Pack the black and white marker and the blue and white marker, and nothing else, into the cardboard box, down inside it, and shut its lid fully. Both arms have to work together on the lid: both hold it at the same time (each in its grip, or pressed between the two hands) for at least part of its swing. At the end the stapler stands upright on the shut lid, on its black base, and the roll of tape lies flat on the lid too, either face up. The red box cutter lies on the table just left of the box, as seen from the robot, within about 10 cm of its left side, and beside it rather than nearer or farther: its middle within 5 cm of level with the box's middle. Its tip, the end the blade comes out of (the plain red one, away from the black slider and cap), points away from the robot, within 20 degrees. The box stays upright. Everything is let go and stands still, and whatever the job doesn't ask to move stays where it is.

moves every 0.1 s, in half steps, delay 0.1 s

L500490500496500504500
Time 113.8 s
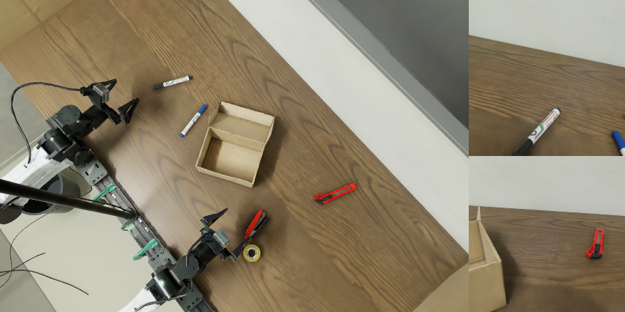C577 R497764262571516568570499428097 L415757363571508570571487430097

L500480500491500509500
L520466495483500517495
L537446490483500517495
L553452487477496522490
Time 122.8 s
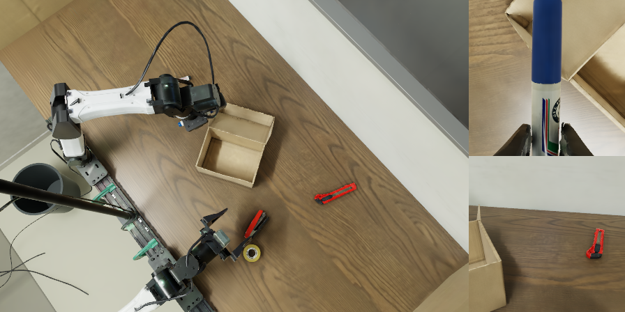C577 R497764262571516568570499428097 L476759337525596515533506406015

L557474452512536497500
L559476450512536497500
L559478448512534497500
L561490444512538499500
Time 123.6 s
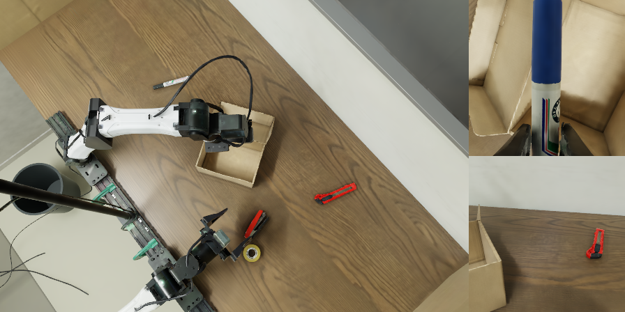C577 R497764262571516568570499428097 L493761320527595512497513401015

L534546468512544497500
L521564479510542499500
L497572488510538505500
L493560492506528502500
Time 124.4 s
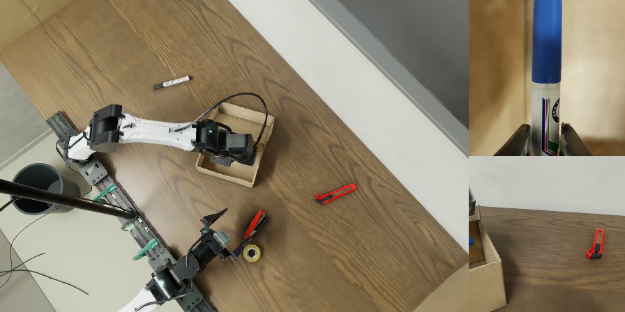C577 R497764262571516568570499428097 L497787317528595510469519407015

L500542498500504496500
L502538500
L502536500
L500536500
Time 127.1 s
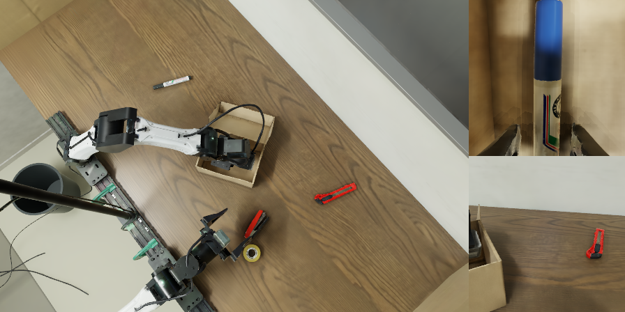C577 R497764262571516568570499428097 L496805317529595510467519408026

L509380487500500494500
L523338484499500484500
L531354486499500478500
L529340486498498476500
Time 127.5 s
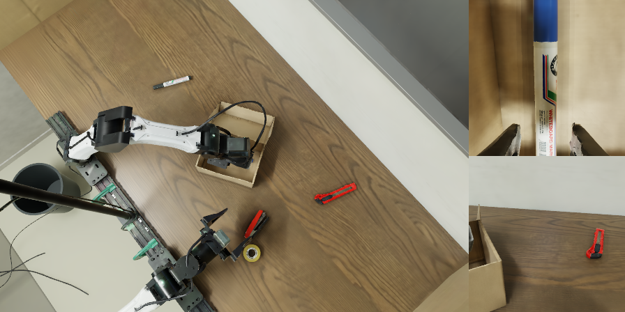C577 R497764262571516568570499428097 L493797317522597510466517408026

L497350512497492482500
L474352538493484482500
L463370552493480480500
L460394567493476480500
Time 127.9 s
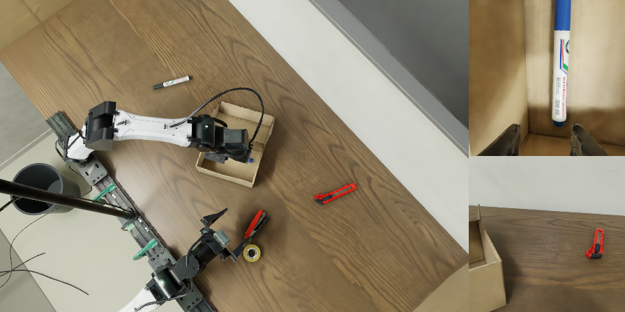C577 R497764262571516568570499428097 L491781320524597509469516406026

L448426563491478487500
L442456558492480493505
L441466556492480493505
L444464558491480491500
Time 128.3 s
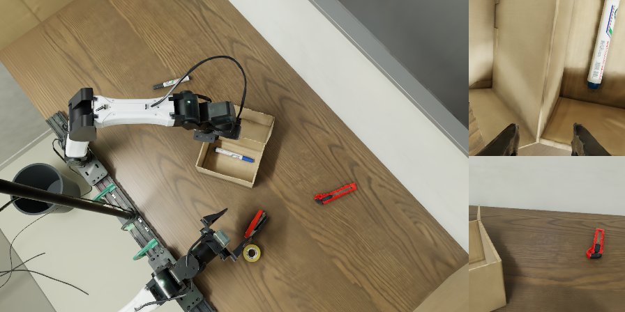C577 R497764262571516568570499428097 L483775333525596509481514403029

L448464557491482489500
L448466559493482486500
L448472557493484488500
L447476555493486490500
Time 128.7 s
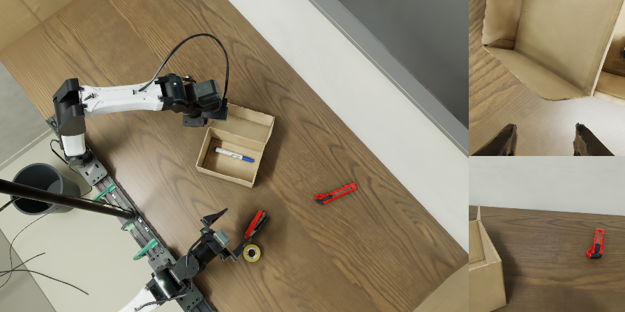C577 R497764262571516568570499428097 L473775344525597507494509401030

L449476555495486490500
L449478555495488490500
L449476555495488488506
L450478557495488488506
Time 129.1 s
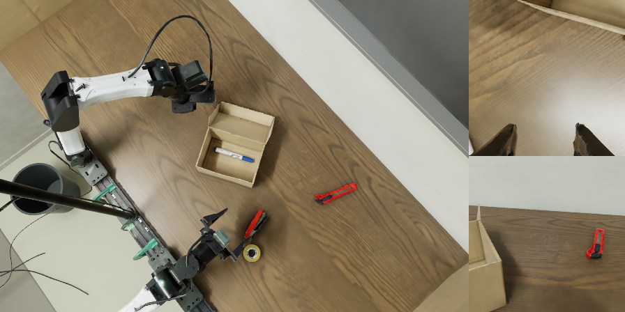C577 R497764262571516568570499428097 L463777357524597505506504400033

L452478557495488488500
L452478557497488490500
L452480557497488490500
L454480557497488490500
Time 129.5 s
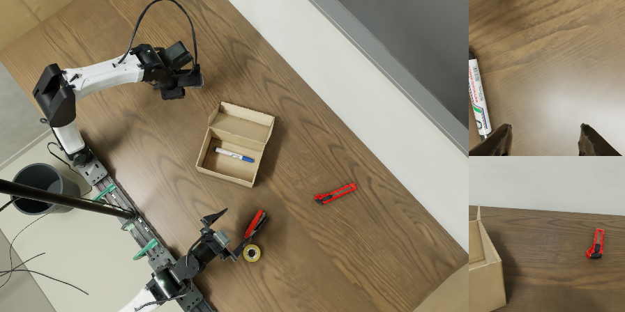C577 R497764262571516568570499428097 L453780369523597504516500401036

L472474534499494490500
L478476529501496490500
L478478527501496492500
L474480532499494492500
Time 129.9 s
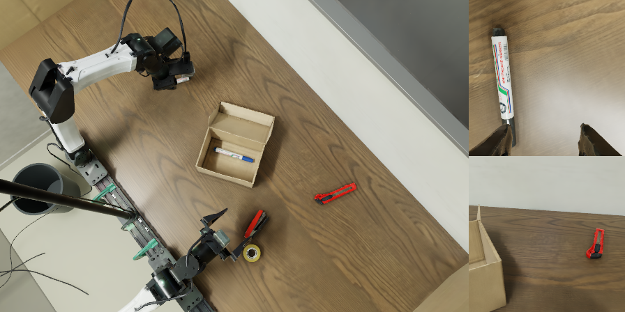C577 R497764262571516568570499428097 L448780375524597503521498402036

L476480530499494492500
L481482523500496494500
L491482513
L495484510502500496505
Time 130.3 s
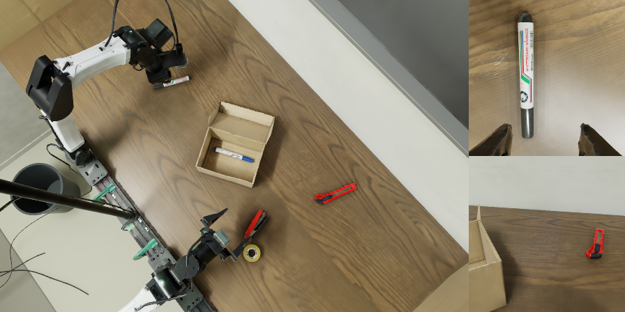C577 R497764262571516568570499428097 L443780381526597503526496404036

L495486508502500496505
L493486510500498496500
L493488512
L493488512
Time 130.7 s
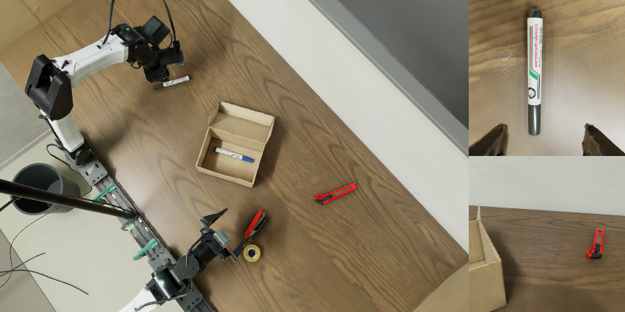C577 R497764262571516568570499428097 L441780383526597503528496404040

L495488512500498496500
L499490508
L504488504
L506488500
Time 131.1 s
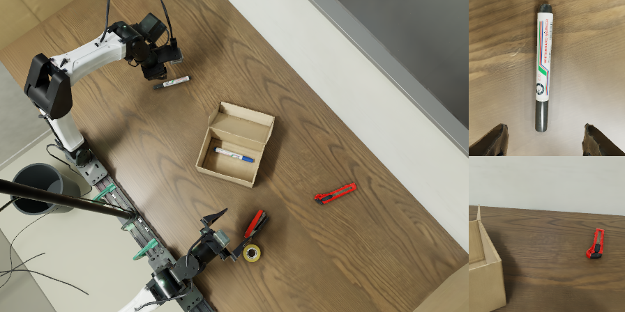C577 R497764262571516568570499428097 L440780385526596503529495404040

L506488500
L506488502
L506488502
L506488502
L504488502
L504488502
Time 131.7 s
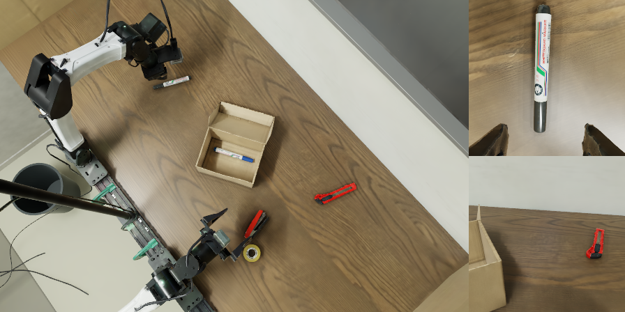C577 R497764262571516568570499428097 L440780384527596503529494404040

L504490502
L502492502
L502494502
L502496500
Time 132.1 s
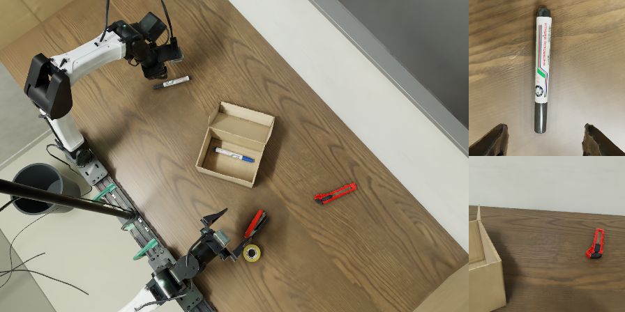C577 R497764262571516568570499428097 L441779385527596503529495404040

L500496500
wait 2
L502516502
L506536504
L508566507
L502596500494502504500
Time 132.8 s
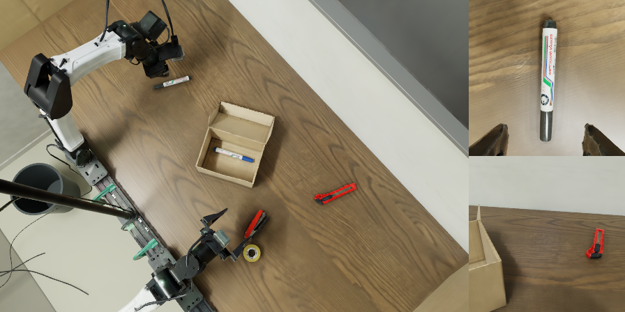C577 R497764262571516568570499428097 L443779388531595507529498404040

L497612492491502509500
L493592486491502509500
L493576486493500508500
L493566490494500506500
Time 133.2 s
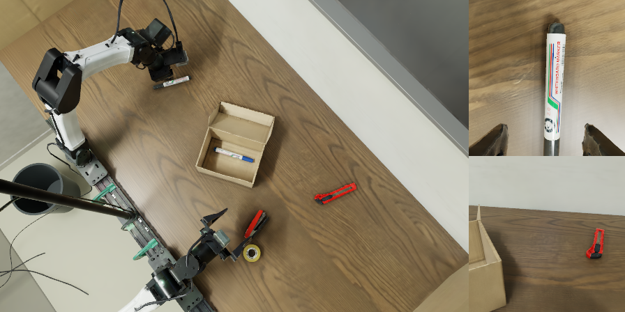C577 R497764262571516568570499428097 L444791389530595506528497404040

L493568490492500507500
L489566485493500508500
L489558485492500507500
L489550485494500506500
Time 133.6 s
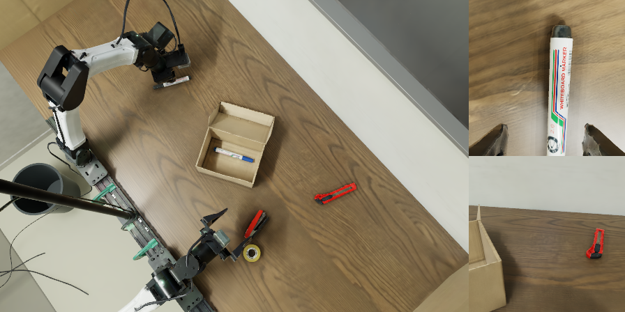C577 R497764262571516568570499428097 L445797389530595506528497404040

L491550485494500506500
L491550483492500507500
L489552483492500507500
L489550483492500507500
